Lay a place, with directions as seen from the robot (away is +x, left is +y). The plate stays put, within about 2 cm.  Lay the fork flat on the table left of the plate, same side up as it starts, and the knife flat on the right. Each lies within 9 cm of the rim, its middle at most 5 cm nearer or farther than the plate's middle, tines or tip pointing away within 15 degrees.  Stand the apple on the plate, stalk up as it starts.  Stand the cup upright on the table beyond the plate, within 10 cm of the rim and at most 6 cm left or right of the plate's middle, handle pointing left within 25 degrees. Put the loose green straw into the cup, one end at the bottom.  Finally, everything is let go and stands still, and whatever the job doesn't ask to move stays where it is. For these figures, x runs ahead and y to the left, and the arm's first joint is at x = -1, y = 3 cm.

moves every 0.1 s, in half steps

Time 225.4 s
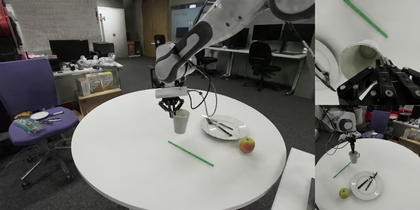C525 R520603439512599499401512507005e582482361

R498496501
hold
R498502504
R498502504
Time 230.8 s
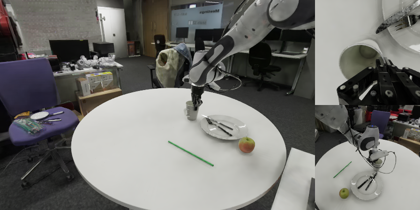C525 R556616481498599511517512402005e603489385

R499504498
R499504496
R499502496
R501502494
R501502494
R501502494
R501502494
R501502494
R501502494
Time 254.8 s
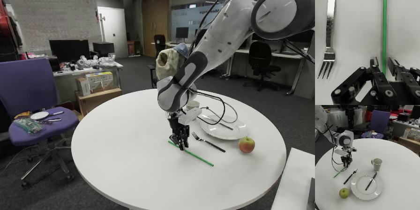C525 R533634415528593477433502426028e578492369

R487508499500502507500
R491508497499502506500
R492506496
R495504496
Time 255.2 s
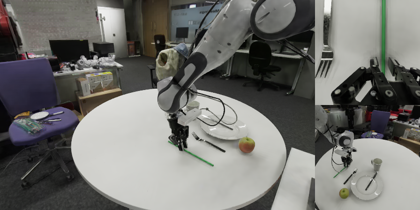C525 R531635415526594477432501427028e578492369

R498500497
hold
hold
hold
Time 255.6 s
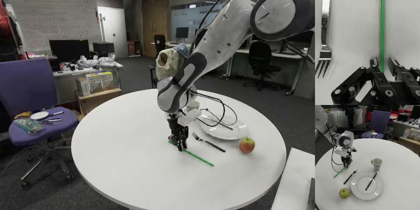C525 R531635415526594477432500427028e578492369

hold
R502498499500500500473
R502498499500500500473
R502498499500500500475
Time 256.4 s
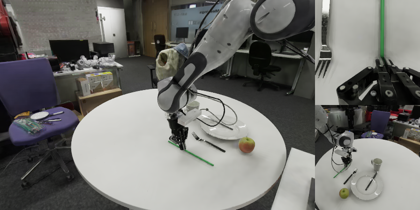C525 R531635415525594476432500427006e578492369

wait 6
R503486501
R503472501
R503452505
R506436506
R511412509
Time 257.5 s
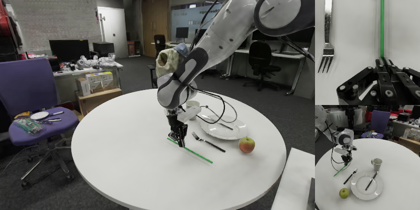C525 R530630416524594477432500427006e580489368

R516396513
R519404514
R521418513
R520450508
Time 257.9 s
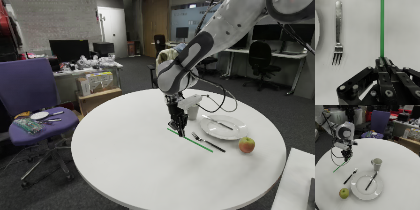C525 R530617418522595477431498427006e584484366

R518476502498498494494
R519492499500498493494
R517498500500498493494
R516498502500498493494
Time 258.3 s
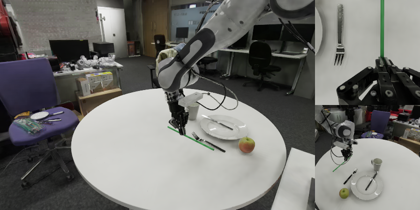C525 R530615418523594476431498427006e585482365

R514496503501498494494
R512496504
R508496502
R503496501
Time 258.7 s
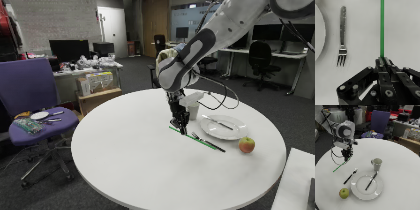C525 R532615419524594476432499427006e585482365

hold
hold
hold
hold
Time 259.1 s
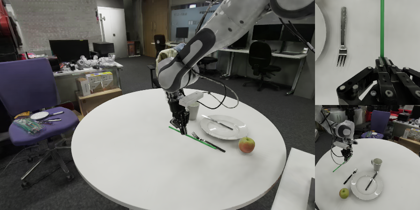C525 R532614418525594477432500426006e585482365

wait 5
R500478524504502507494
R499454549511502512494
R499422580519502521494
R497398603527500530494
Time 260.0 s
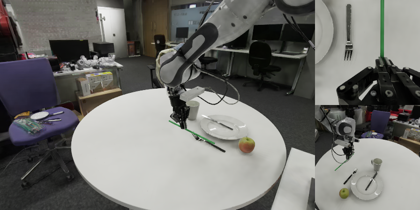C525 R532608425521596482431501428006e587479364

R502388614531498535494
R510386611533498538494
R517388607534498540494
R520390605535496541494
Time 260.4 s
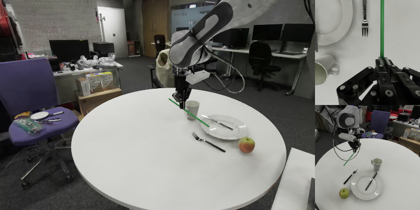C525 R532590444504600498430502428006e596472361

R523398595536496543494
R523404588536498543494
R520424580530498538494
R515440576523498530494
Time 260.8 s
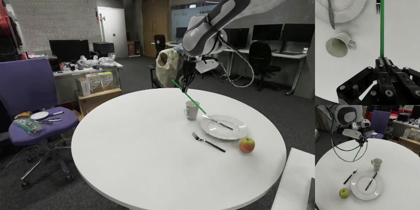C525 R535575458486598516430502428006e605466358

R512454579518498527494
R506462585520498525494
R507468592520498525494
R507468599522498526494
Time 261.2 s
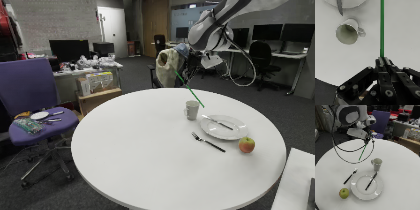C525 R538569469476594524430501428006e607466358

R507476606523498528494
R507482611527498530494
R509494614528500531494
R514502618530500530494
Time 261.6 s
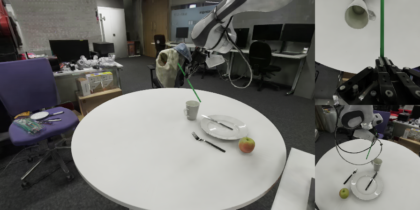C525 R541564482463586535431499428006e609467362

R520510616532500534494
R525514616535502534494
R526538596533502531494
R528558578528504524494
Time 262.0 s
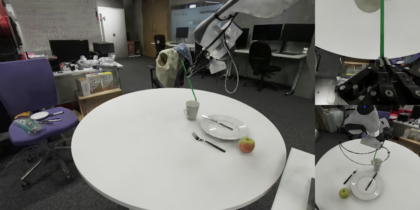C525 R544565493451575545431499427006e612470369

R518582555518504517494
R512596543511504509494
R506600534508504504494
R504596531507506503494
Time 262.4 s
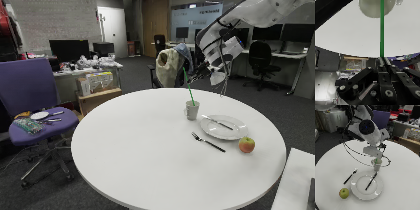C525 R545578496446568549433499426006e616477379

R505578528504506502494
R507566529503508501494
R511556527503508501494
R511548524503508501494
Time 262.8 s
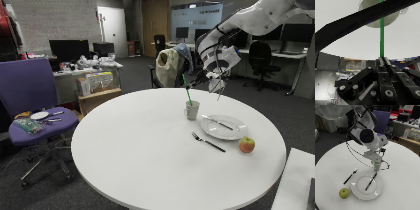C525 R545587497445568549433499426006e616482385

R512544521503508501494
R513540520503508501494
R513534520502508499494
R515532519502508499494
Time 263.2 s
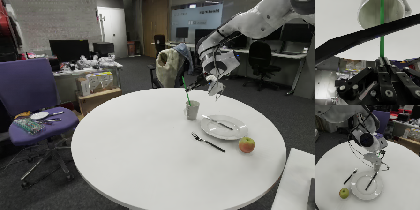C525 R544591498445567550433499426006e617485388

R514532517500508500494
R514532514500508500494
R514534514499508498494
R514528514499508498494
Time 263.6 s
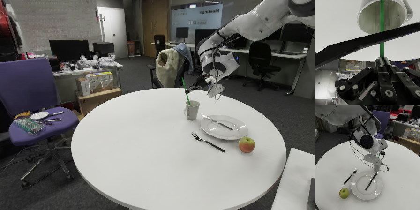C525 R544593498445567550433499426006e617487389

R514524514501508497494
R515518512501506497494
R515516512501506497494
R515516512499508498494
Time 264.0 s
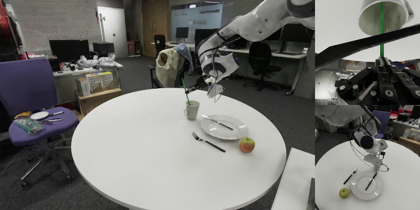C525 R544594498445567550432499426006e617488389

R515516512499508498494
R511514509
R508512509
R506506506
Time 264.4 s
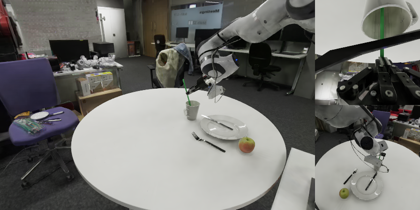C525 R546596499447568551430500428006e617489391

hold
hold
R498496497
R498496497
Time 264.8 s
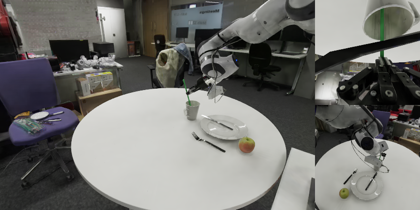C525 R546596500447567552430499429006e617490391

R498498497
hold
hold
R501498497502498499522
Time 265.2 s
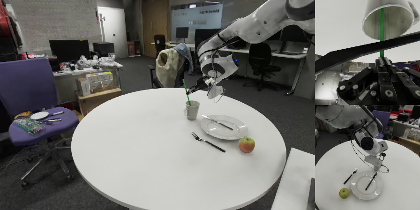C525 R546596500447567552430499429007e617490391

R501498497502498499522
R501498497500500500521
R501498497500500500511
hold
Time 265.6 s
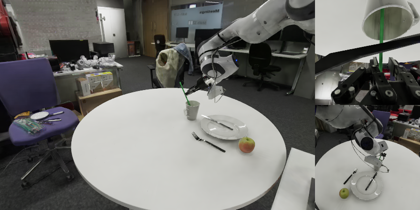C525 R546596500447567552430500428029e617490391

hold
hold
hold
hold
hold
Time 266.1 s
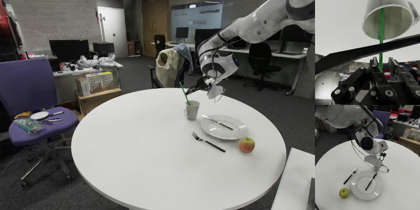C525 R546596500447567552430500429029e617489391

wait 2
R514488486499500498500
R529472471495500496500
R548478456488500489500
R560488445482500483500
